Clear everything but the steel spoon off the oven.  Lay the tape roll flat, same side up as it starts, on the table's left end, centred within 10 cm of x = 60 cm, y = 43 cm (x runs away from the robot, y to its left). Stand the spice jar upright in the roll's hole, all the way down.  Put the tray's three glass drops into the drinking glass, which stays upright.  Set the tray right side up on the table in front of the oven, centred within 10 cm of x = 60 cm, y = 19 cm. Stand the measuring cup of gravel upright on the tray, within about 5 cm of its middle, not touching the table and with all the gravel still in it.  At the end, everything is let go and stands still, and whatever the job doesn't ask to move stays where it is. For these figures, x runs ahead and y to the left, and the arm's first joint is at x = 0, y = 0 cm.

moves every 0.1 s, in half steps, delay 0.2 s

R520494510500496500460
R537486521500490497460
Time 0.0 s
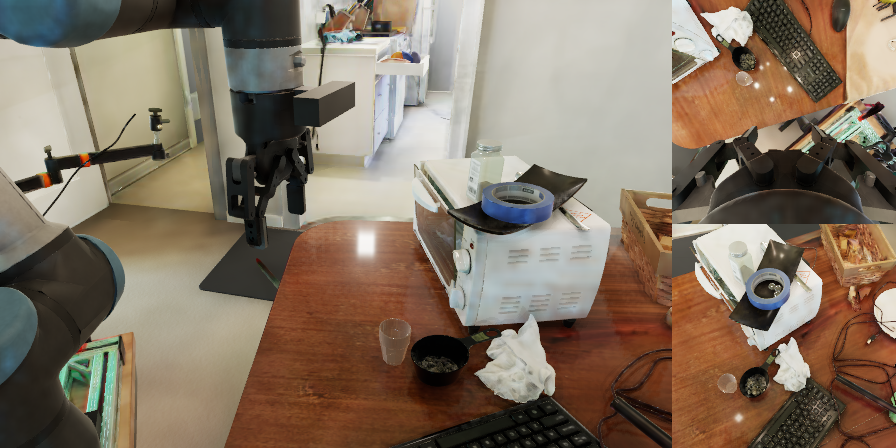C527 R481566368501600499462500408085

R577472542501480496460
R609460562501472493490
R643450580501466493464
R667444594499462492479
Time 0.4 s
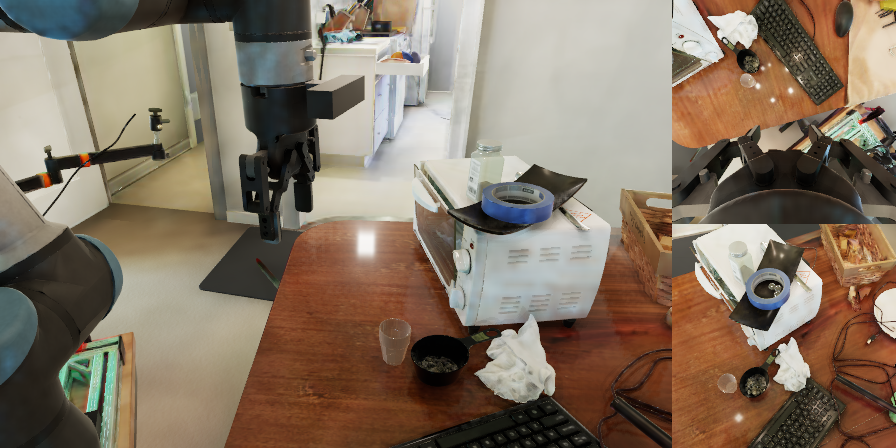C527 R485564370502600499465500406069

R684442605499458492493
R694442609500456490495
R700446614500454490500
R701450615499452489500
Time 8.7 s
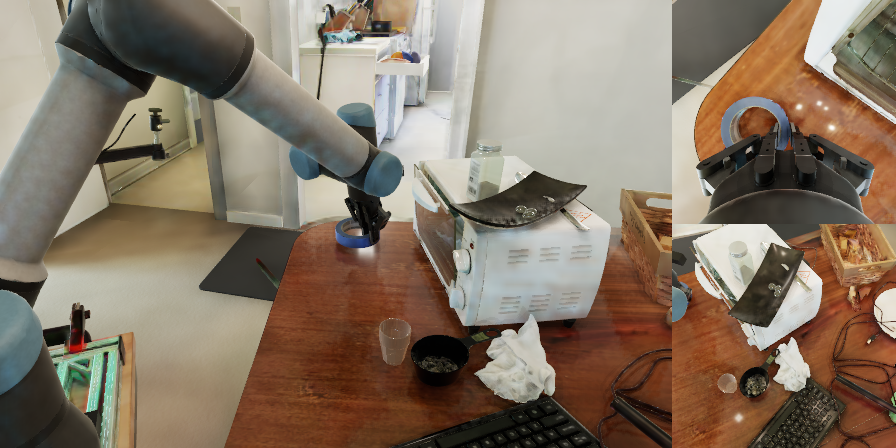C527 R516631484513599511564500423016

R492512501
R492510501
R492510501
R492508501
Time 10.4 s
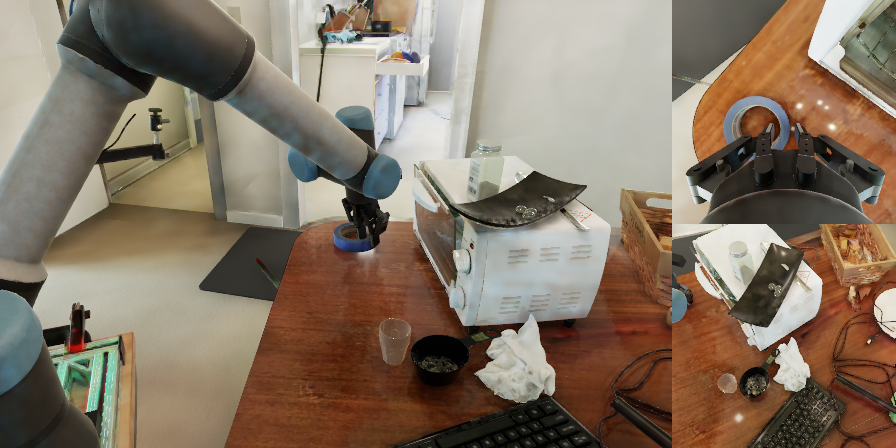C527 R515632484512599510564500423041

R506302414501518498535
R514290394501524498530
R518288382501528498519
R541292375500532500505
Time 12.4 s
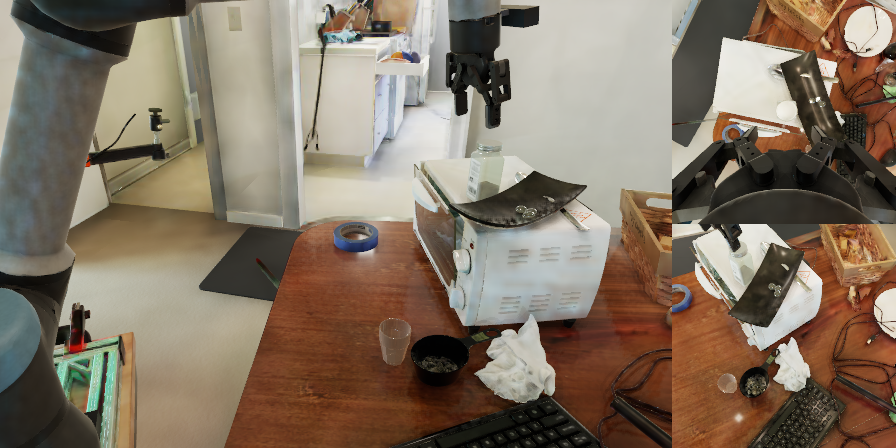C527 R556553439516599505531500405085

hold
hold
hold
hold
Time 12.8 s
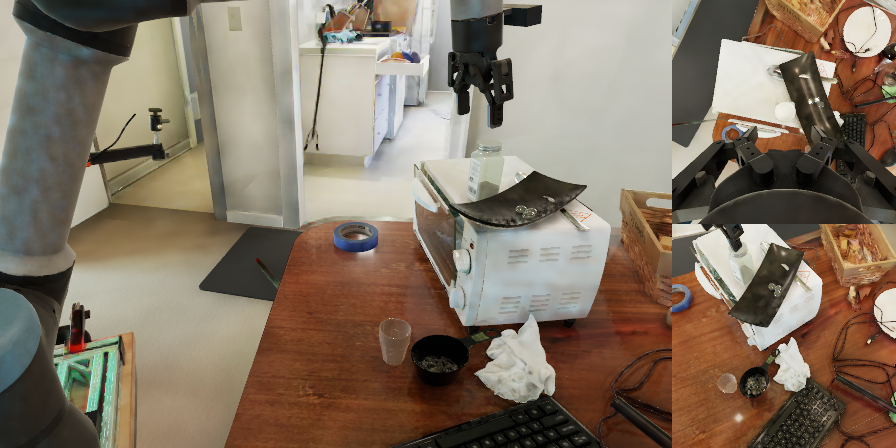C527 R556552439516599505531500405085

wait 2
R509520505500500500489
R520540510501500498489
R530572513501500498489
R536598515
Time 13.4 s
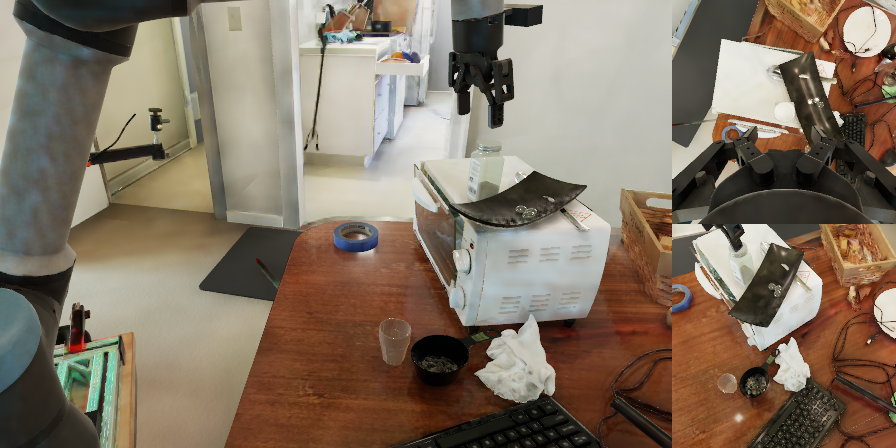C527 R557553439516599505531500405085

R533602513500500500495
R528600509
R521584506
R515570504
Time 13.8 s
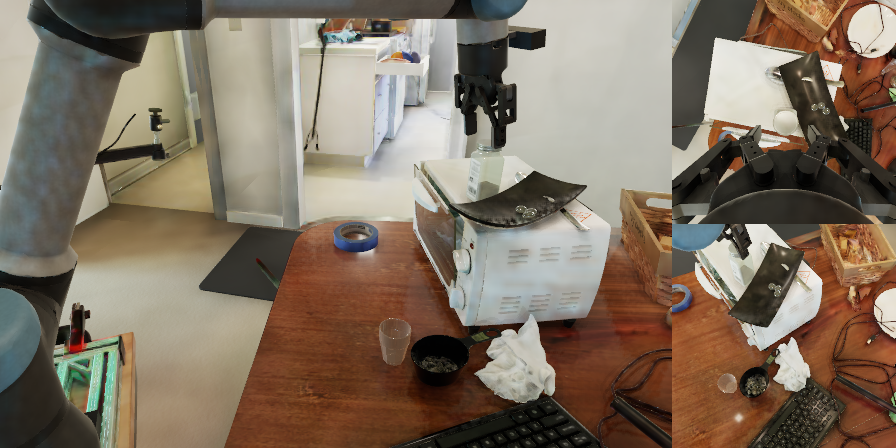C527 R561562440516599505531500405074

R510552503
R506540502
R504532501
R503526500
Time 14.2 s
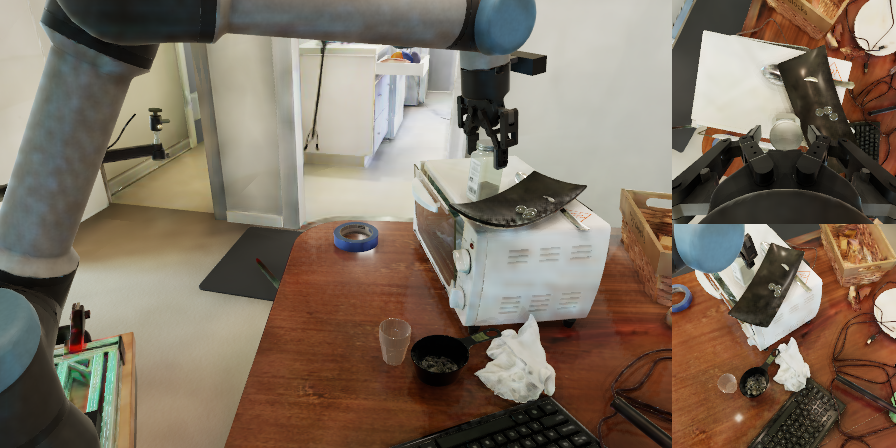C527 R563570441516599505531500405074

R503518500500500500460
R501510498500500500460
R500504500500500500460
R500500500
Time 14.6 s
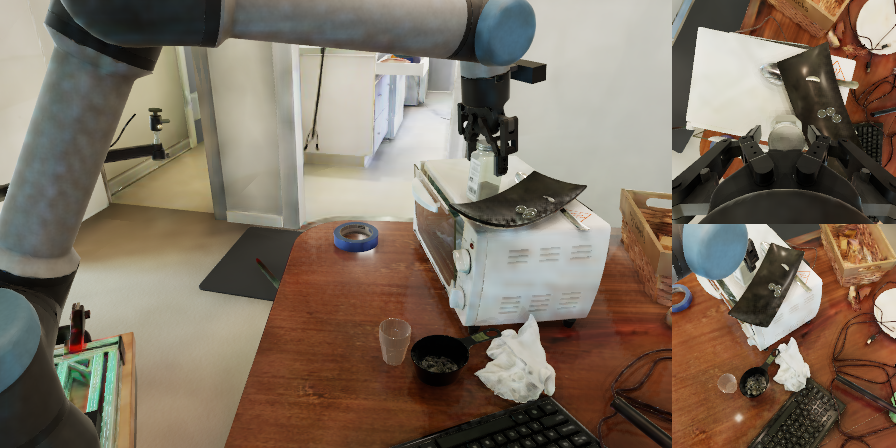C527 R563573441516599505531500405074

R500498500500500500460
R500496500500500500460
R500496500500500500460
R500496500500500500460
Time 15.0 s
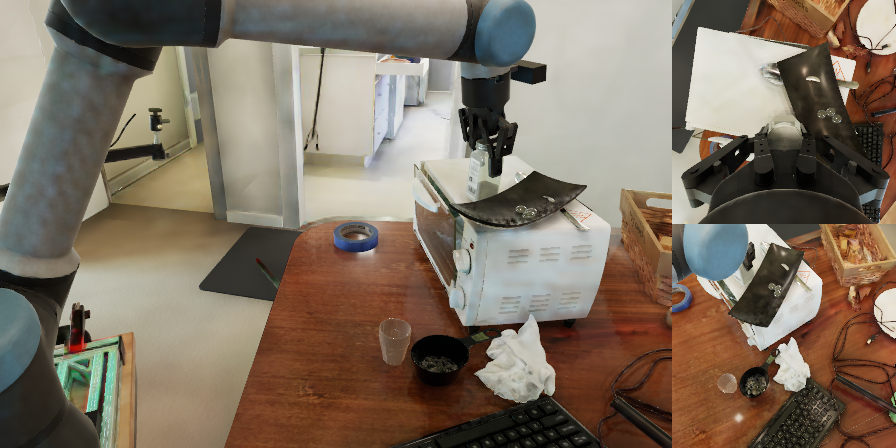C527 R563573441516599505531500405041

R500496500500500500460
hold
R495474504
R488450509
R442442529500494500490
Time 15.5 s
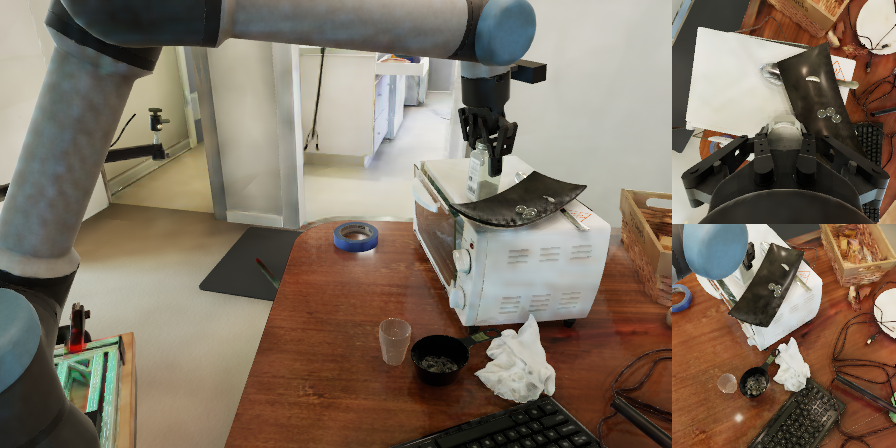C527 R563573441516599505531500405041

R397440552500488500490
R348450575500482500490
R312464590500478500490
R294486603500476500490
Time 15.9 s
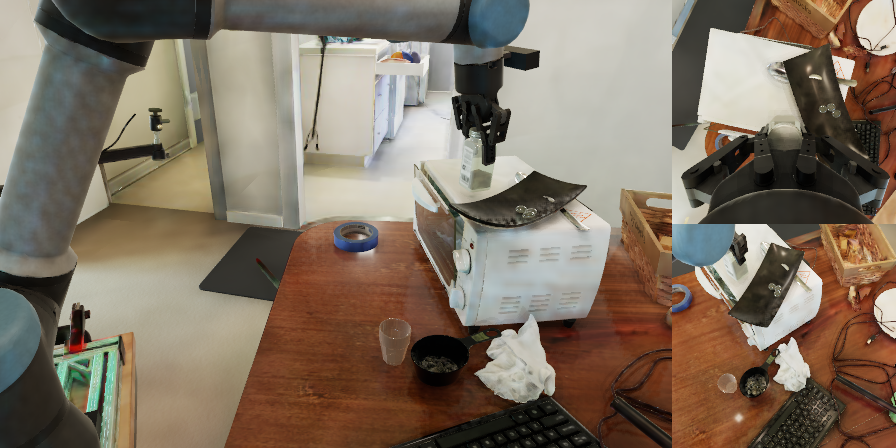C527 R558567444516599506533500405041

R286506613500474500490
R302542625501472498490
R319574636501470498490
R353614641501470498490
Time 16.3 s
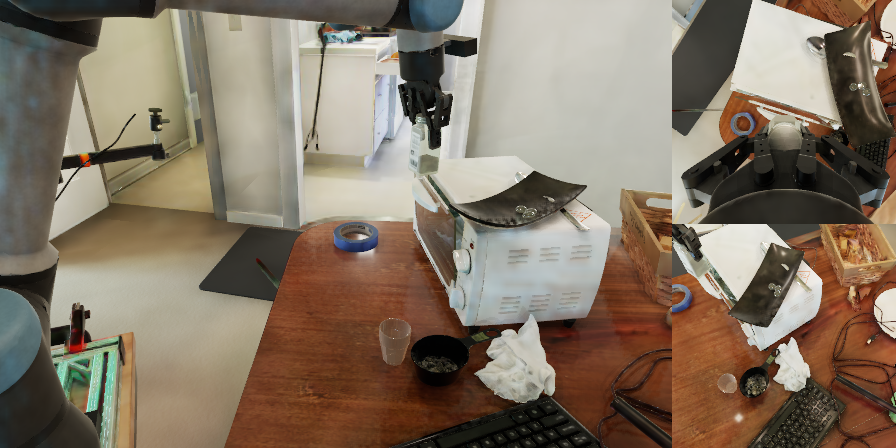C527 R535565456515599507542500409041

R382644646500470500490
R413670645500472500490
R436688645500472500490
R451692632500474500490
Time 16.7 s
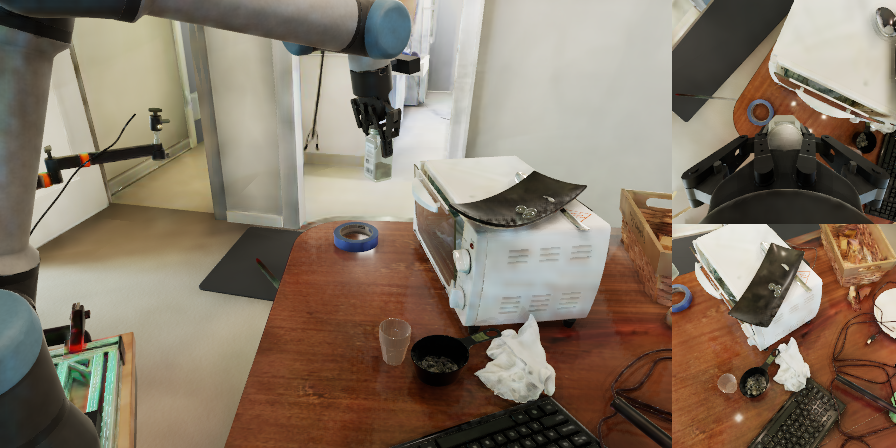C527 R517576472514599510553501415041

R460690621500476500490
R470664588500482500490
R478640561500488500490
R485596536500494500490
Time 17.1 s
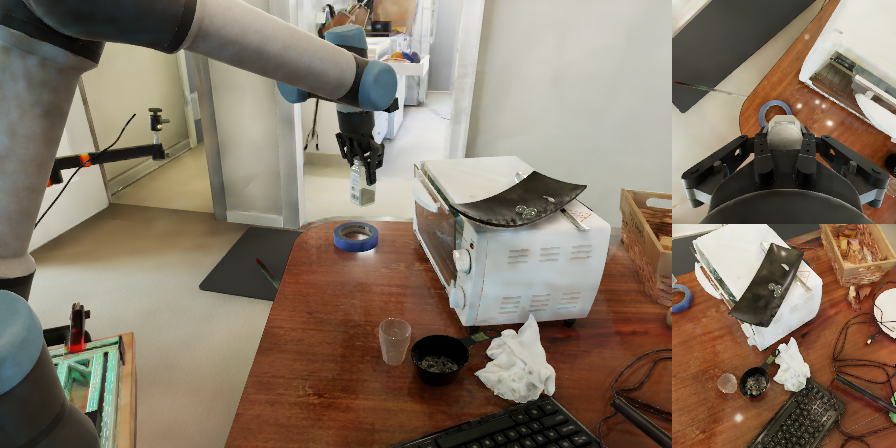C527 R511598488513598511561501421041

R490562520
R491536511
R491520505
R493514502
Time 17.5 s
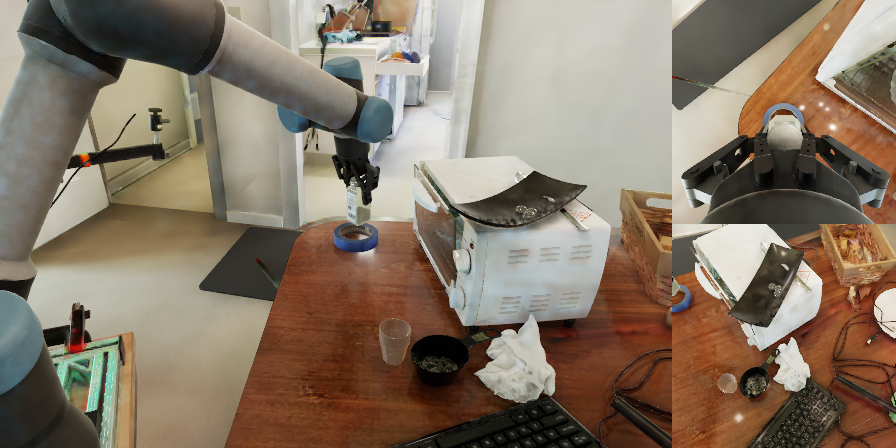C527 R510611494513598512564501423041

R493510502
R494508501
R494504501
hold
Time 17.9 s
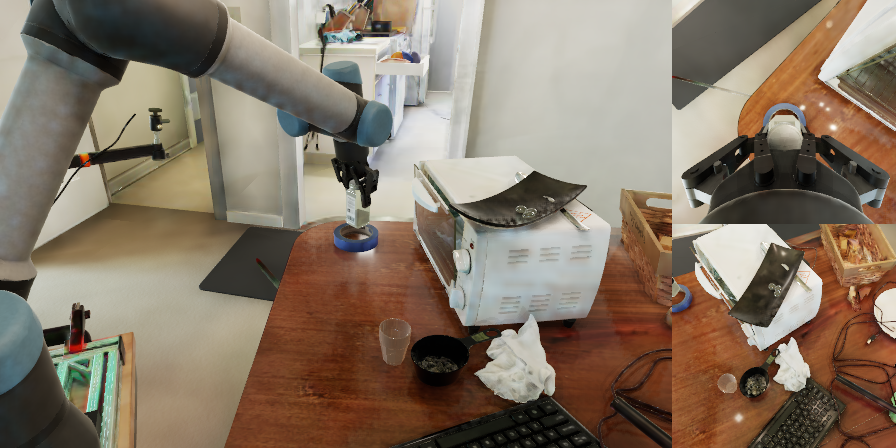C527 R510612494513598512564501423041

hold
hold
hold
hold
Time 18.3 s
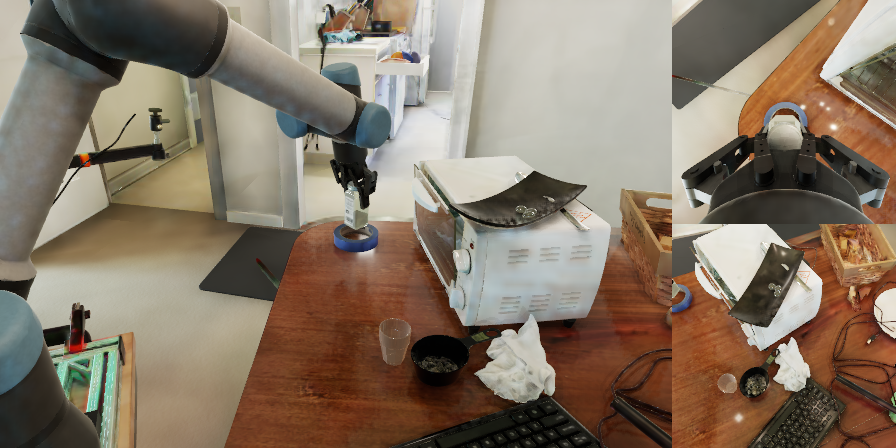C527 R509613494513599512564501423041

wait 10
R504514498
R504530498
R504542498
R502554497
R501554496
R500550497
R500544497
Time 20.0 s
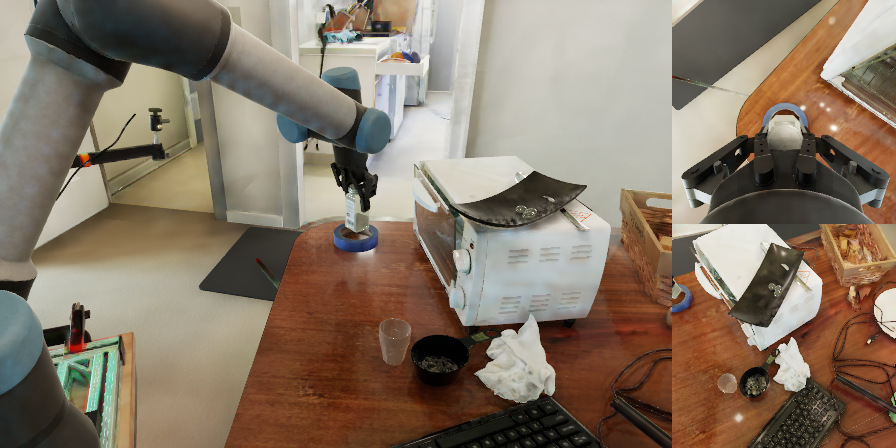C527 R509616495513598512564501423041

R500538497
R498534496
R498530496
R498526496
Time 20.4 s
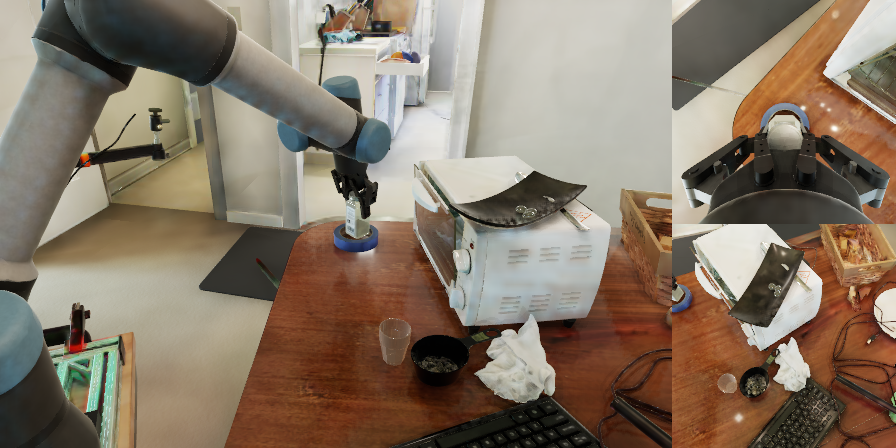C527 R510620495514598512564501423041

R498522496
R498518496
R498516496
R498512496
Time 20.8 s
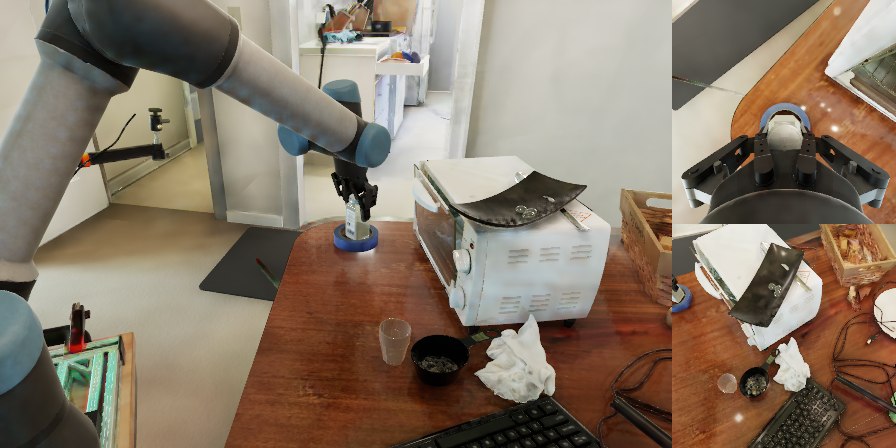C527 R510621495514598512564501423041

R500510497
R498504499
hold
hold
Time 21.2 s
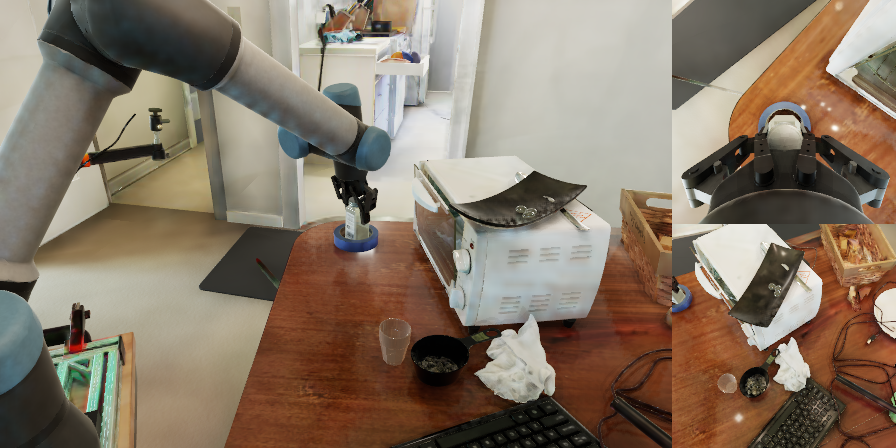C527 R509623494513598512564501423041

hold
hold
R500498500500500500533
R500496500500500500533
R497474498500500500533
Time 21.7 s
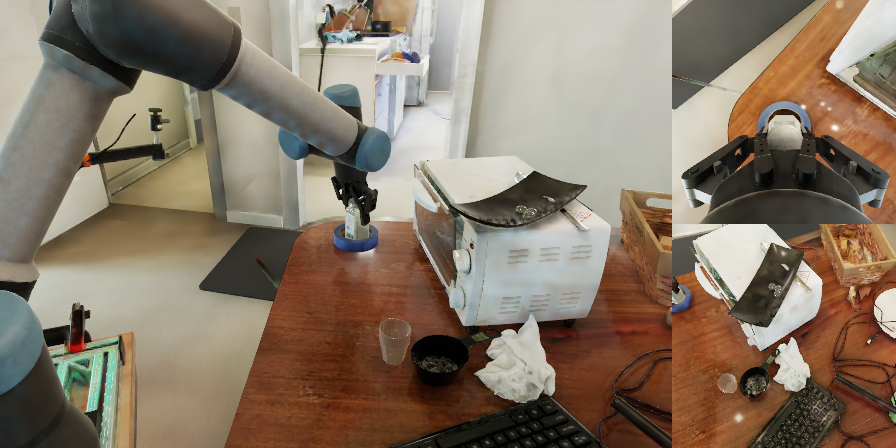C527 R509624494513599511564501423041

R494450495500500500533
R492404481498498499533
R490366470500498497518
R507358422496478482500
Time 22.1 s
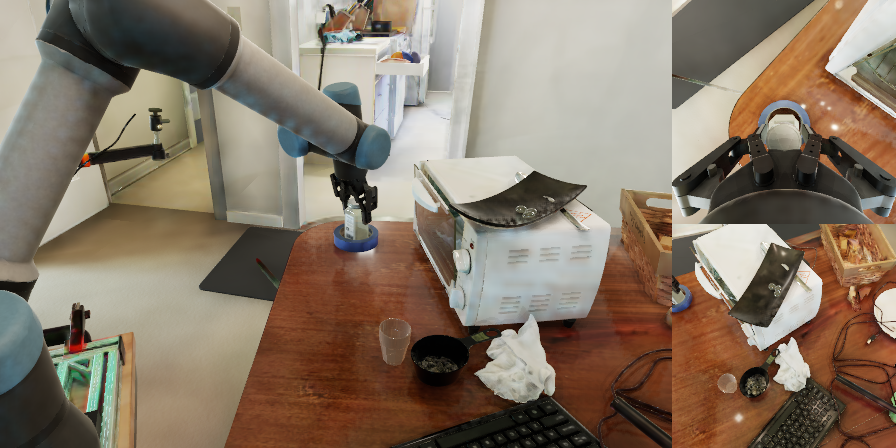C527 R509622493512599511564501423064

R526360378493458467500
R545378337488442453500
R556396310486430443500
R562406295484426439500
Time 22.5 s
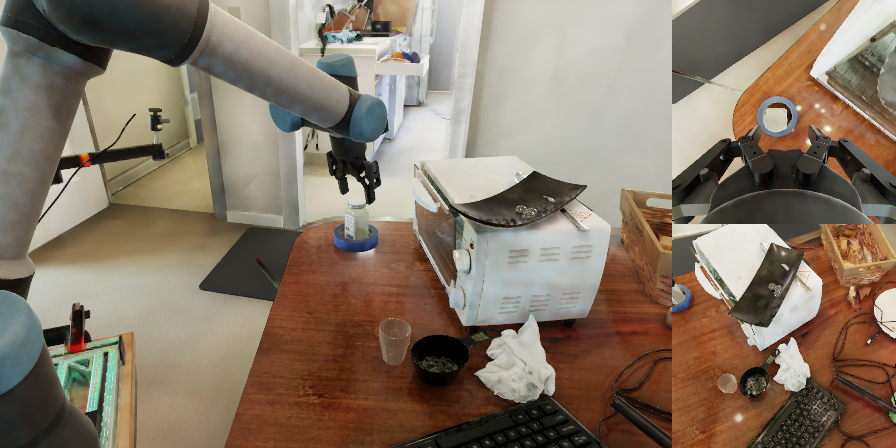C527 R509606486517598511570496428075

R566414288483424437500
R566416283483424437460
R566418283485424435460
R566418281485422435460
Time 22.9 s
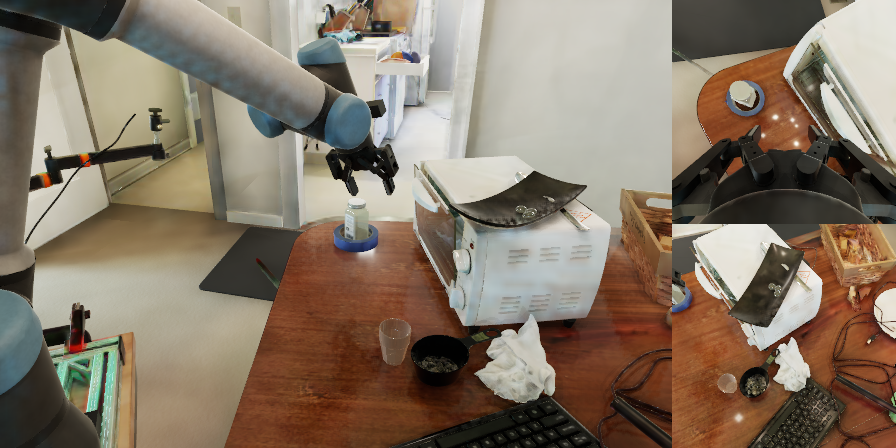C527 R517595463536592514584474453075

R565418282485422435490
R564418284483422434460
R564418284483422434470
R560420291482426435484
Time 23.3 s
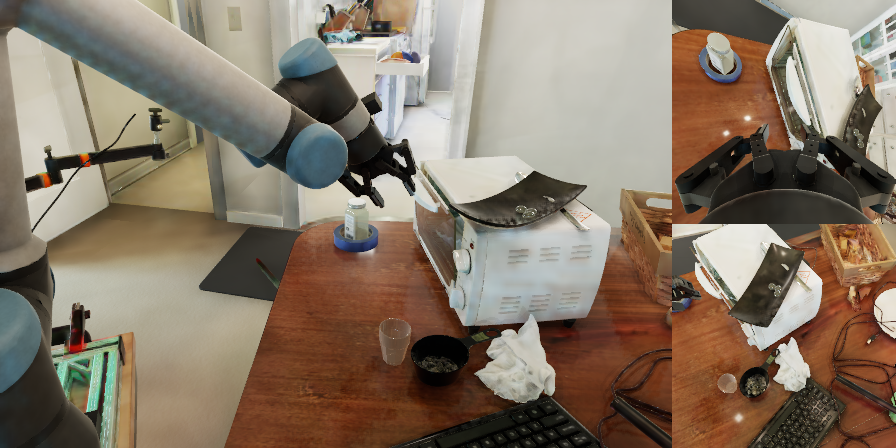C527 R525585437553581524585450483044

R558422297483428437486
R554436329486434443491
R552450358486442449500
R545470406489452459500
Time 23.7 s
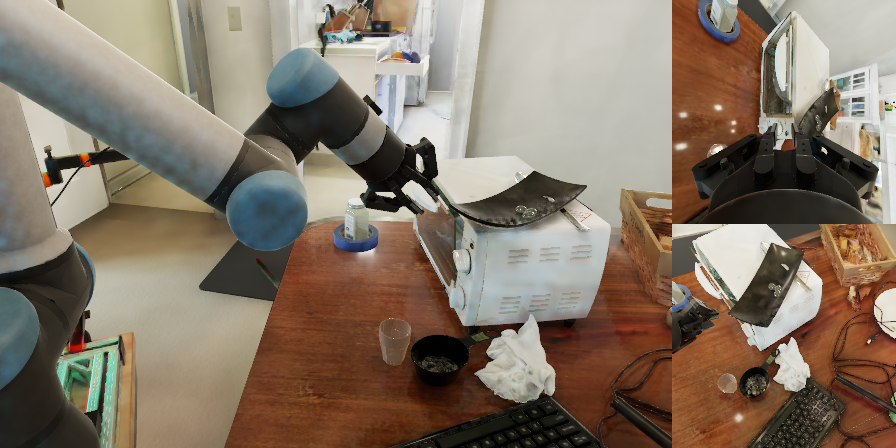C527 R533576412563568538570429512022

R541486443493462467500
R534498473494472475500
R527506491496480482500
R523510500497486488500
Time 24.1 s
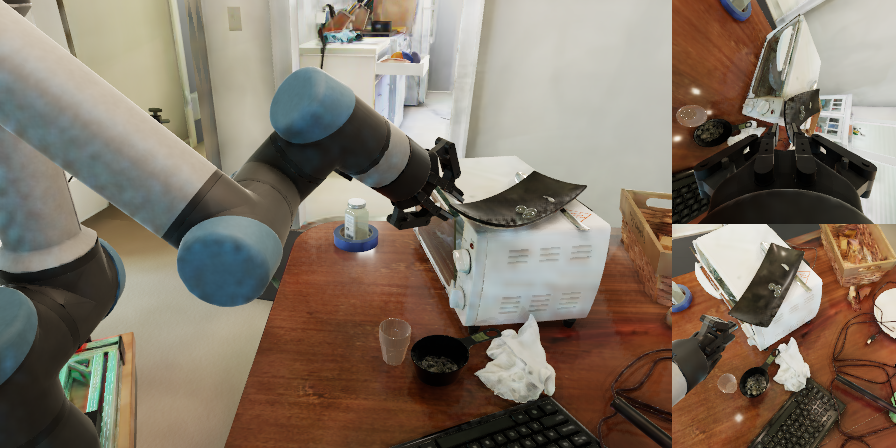C527 R539572398565558549551419529021

R519510505497490490500
R515508504498494493500
R510504503499496494500
R509502502
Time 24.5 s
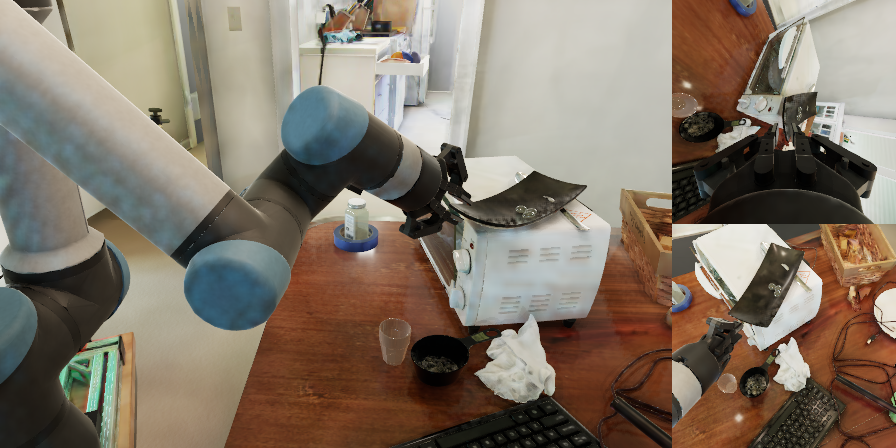C527 R542573398565555553544417533021

R504500501
R504500501
hold
hold
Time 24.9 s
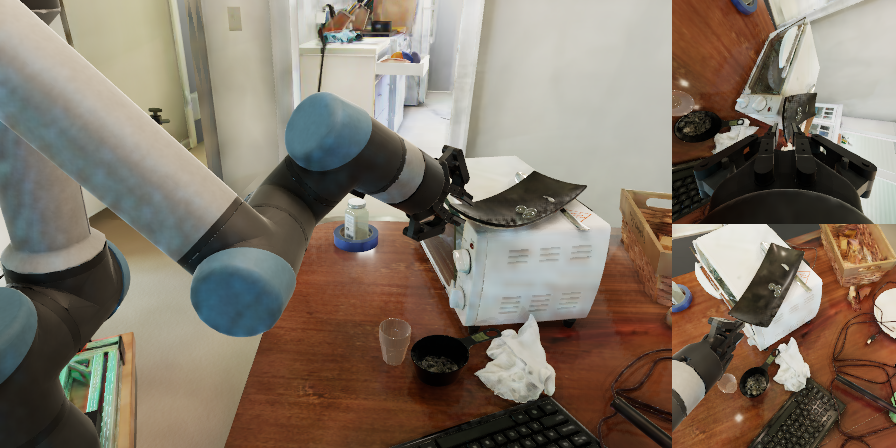C527 R542573398565554554542416534021

hold
hold
hold
hold
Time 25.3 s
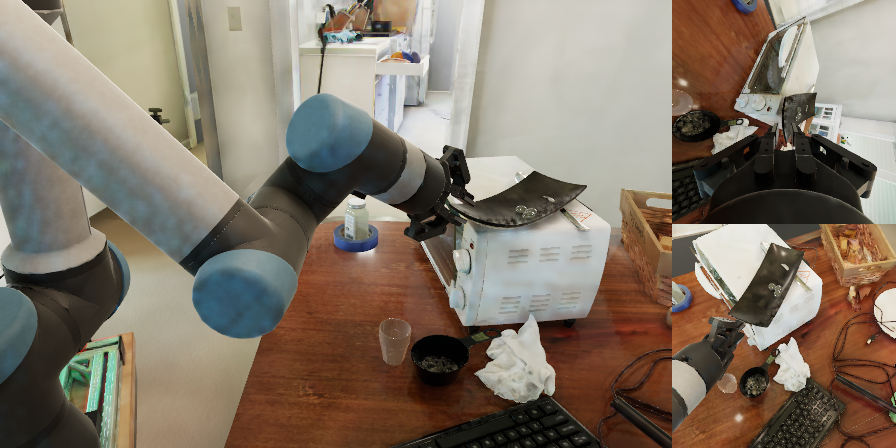C527 R543573398565554554542416534021

R510510510500500503500
R521522522
R534532531
R541540539
R539536538
R534534534
R526526528
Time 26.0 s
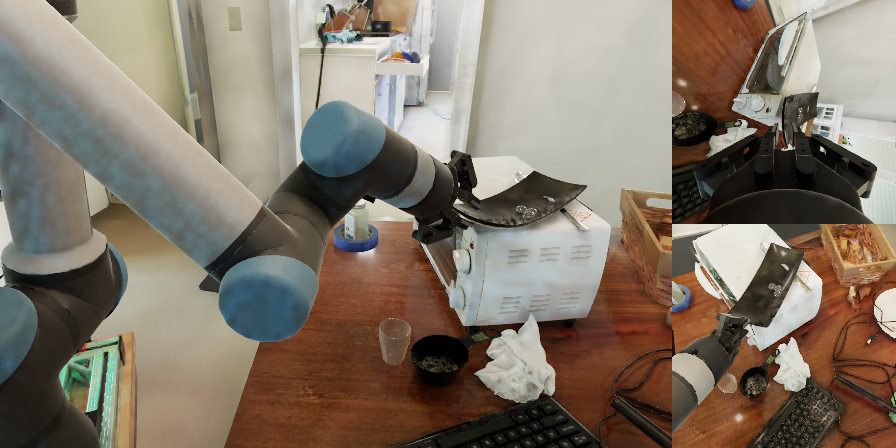C527 R547576401565554554543416534021

R520520523
R515516519
R511512516
R507508511499500502479
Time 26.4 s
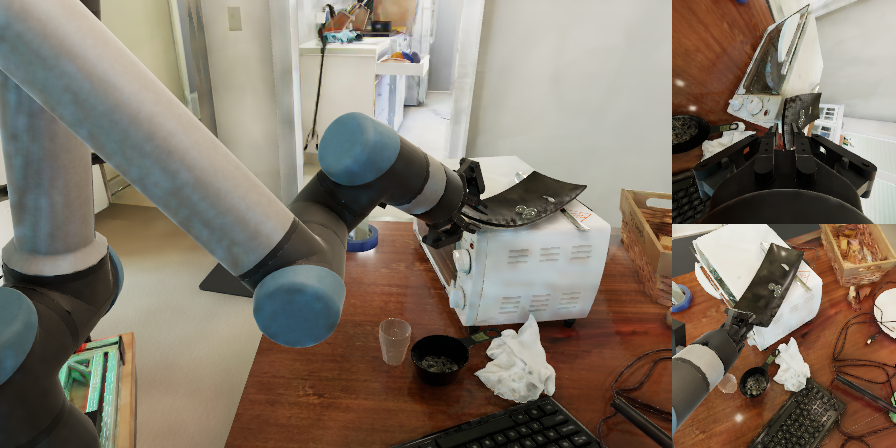C527 R550580404565554554543416534021

R504506508499500502479
R501502506499500502479
R501502506
R499502504500500500487
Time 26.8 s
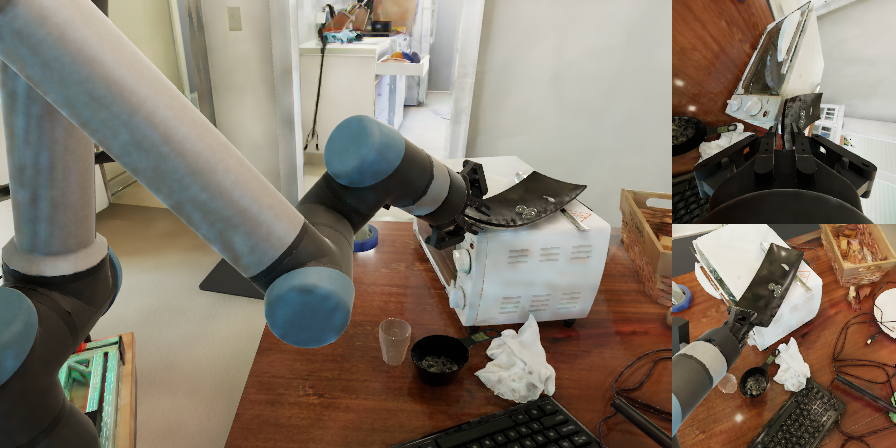C527 R552581405565555553543416534017

R499500504500500500494
R498500503500500500494
R499500502500500500494
hold
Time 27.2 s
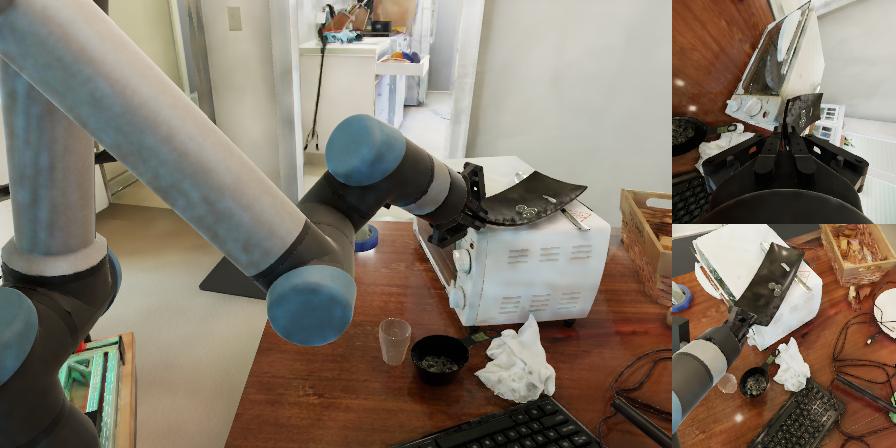C527 R552581406564555553543416534006

hold
R495484496
R492466494
R463450489500490500494
R435440483500480500494
R399446480500466500494
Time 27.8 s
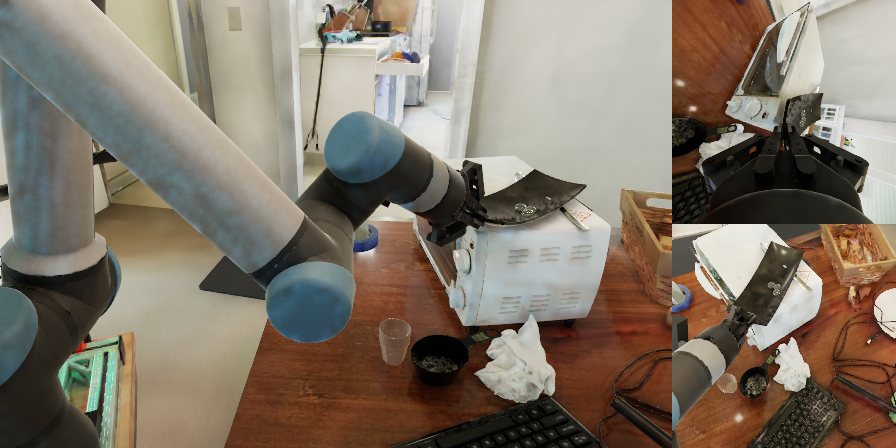C527 R551580406564555553543417534006

R373456478500456500494
R355466479500448500494
R345472478501444498494
R339476479501442498494
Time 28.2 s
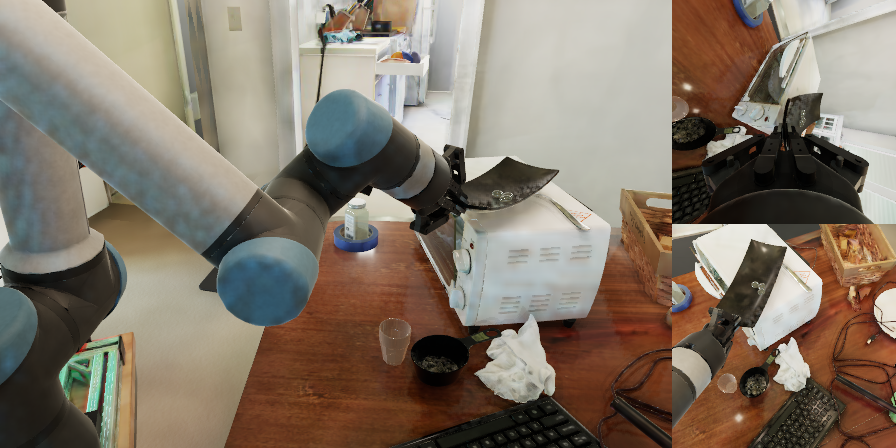C527 R541573404557556560539417540006

R338478478501442498494
R339490482501438498494
R343502484503436500494
R368538497503450500494
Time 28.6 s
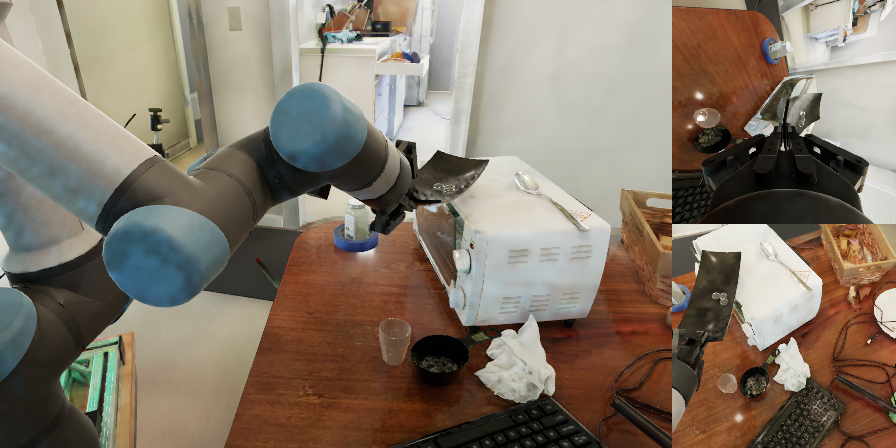C527 R522571402540556572529417548006

R391572507504464498494
R428602518504478498494
R458628525502488497494
R478642531
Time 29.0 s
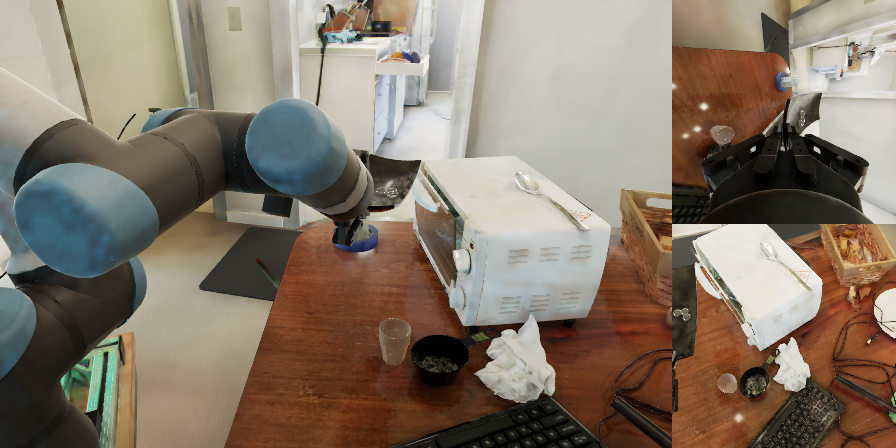C527 R506575401523556579518417553006

R491650534
R495654536
R497656536
R499656534
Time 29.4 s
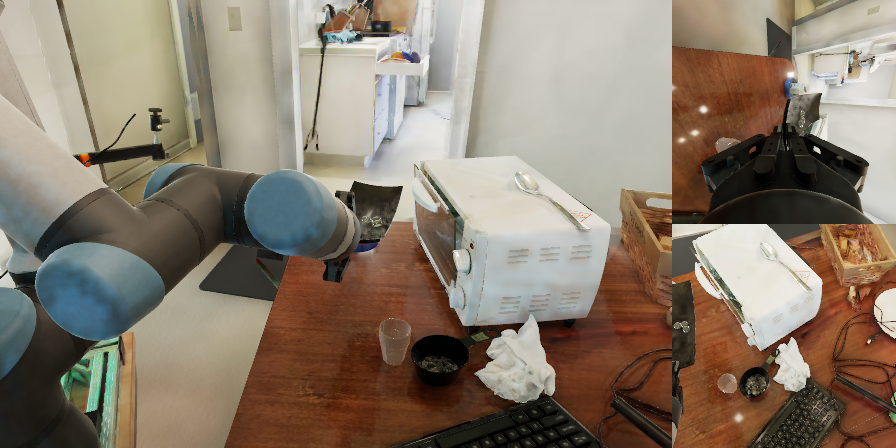C527 R503591404521555581515417553006

R498656532
R496644525
R495632519
R496610512
